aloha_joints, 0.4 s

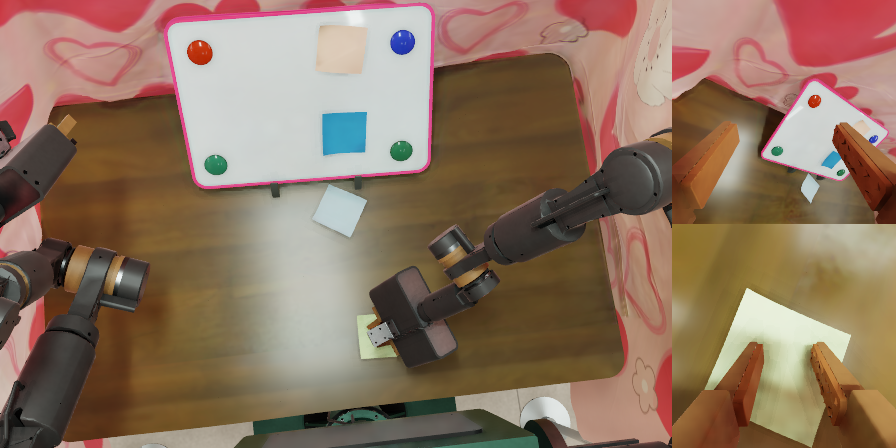R joints 10 101 116 102 -108 -7 13, 196 -48 24, -18 47 -87, 93 35 0, 26. L joints -143 -99 111 -139 -6 143 -58, 480 346 372, 73 -19 -65, 21 -84 49, 53. Camera 199 24 1132, 17 -2 -98, -11 -99 0
[-2.502, -1.727, 1.941, -2.433, -0.113, 2.494, -1.005, 0.73, 0.180, 1.758, 2.023, 1.775, -1.880, -0.116, 0.226, 0.36]

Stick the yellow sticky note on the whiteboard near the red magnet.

[-2.502, -1.727, 1.941, -2.433, -0.113, 2.494, -1.005, 0.72, 0.186, 1.776, 2.017, 1.758, -1.905, -0.126, 0.262, 0.37]
